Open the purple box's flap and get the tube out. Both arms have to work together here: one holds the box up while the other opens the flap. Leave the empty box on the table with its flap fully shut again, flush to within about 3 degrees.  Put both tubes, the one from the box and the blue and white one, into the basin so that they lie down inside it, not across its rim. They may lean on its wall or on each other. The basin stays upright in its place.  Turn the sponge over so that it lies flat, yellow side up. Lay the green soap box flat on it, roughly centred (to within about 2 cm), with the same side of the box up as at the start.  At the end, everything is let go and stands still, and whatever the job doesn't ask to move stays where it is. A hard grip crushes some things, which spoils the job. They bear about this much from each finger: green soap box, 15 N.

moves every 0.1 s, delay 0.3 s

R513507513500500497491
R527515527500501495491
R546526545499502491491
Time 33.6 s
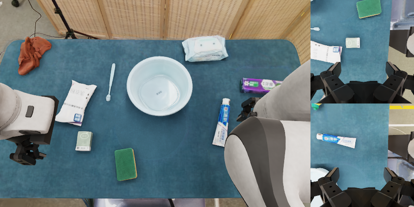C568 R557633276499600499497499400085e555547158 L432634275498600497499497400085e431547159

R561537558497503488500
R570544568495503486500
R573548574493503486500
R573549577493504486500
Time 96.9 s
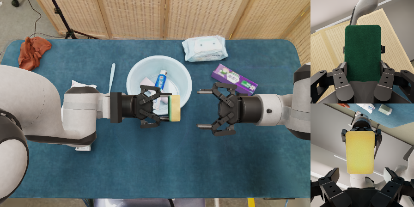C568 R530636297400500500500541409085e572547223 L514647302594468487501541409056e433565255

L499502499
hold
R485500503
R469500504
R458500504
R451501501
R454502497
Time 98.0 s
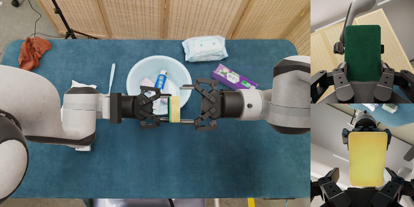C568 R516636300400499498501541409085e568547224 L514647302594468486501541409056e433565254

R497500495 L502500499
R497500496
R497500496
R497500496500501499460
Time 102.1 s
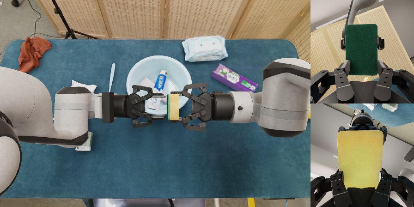C568 R511636299400500499500540408056e566545222 L508649304595471489502541409052e431565254

R460515499496500483490 L405506486489503535500
R436523498494501474490 L406500482488501540500
R419524496493502468490 L406496479488499542500
R411523491493503464490 L407497478488495542500
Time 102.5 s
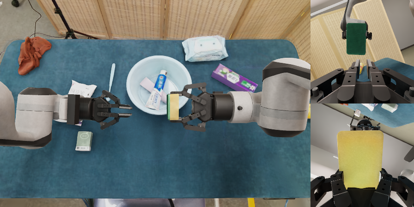C568 R511637299400500499501540408056e566545222 L480658303598484489496538408014e422564253

R413522488493505463490 L407499477488493541500
R420523484494507463490 L406502477489491540500
R425524483495508464490 L406504477490489540500
R429526481495509464490 L409505479491488538500
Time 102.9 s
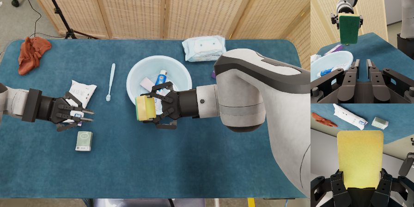C568 R488647300405531497513530405057e555543217 L446661298595529490483522404014e419551235

R430527480495509464490 L413504480492487536500
R436527478495508467490 L425503482493488531500
R449520485497506477490 L452500487495491521500
R456521487497505481490 L459500489496492518500
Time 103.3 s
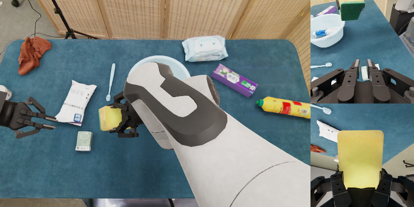C568 R464655293425566499516517403057e545542209 L416663292576564495487508401014e419544220

R467521493498505485490 L475501492497494512500
R467522490497506484490 L475501492497494512500
R466520487498505486490 L483500493497496508500
R460519480498505484490 L479499492497495509500
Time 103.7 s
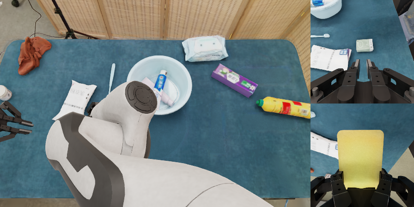C568 R448660285447585499515508401057e541543211 L399664289560580499495503400014e419542212

R463516481499505485490 L485497494497496507500
R456520475499506482490 L489497495497497505500
R465516481499504486490 L494496495498498503500
R457521475499505481490 L496497496498498503500
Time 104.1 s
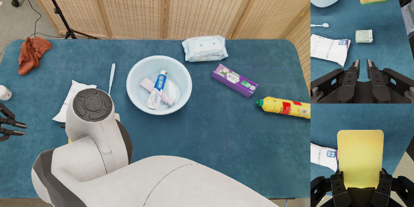C568 R440666280464593500511504401057e537546218 L394665288553585500498502400014e419542210

R456532474499505479490 L496497496498498503500
R453544473500506477490 L496497496498498502500
R459557480500505484490 L498496496
R468567489500503490490 L499497498
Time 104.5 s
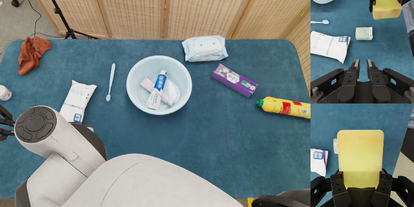C568 R431671271482598500506501400057e529550222 L393665288552586501499502400014e419541209

R481569499500501495490 L500498498
R489565506
R490551508
R489538506
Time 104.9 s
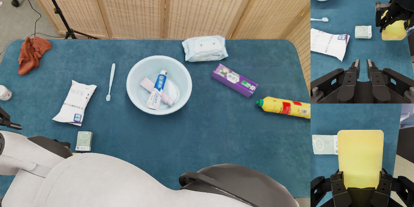C568 R422686263500600500501500400057e516559227 L391664287550586501500501400014e419541208

R487520503
R487507501502500502490
R487499500503500502490
R488496500503500502490
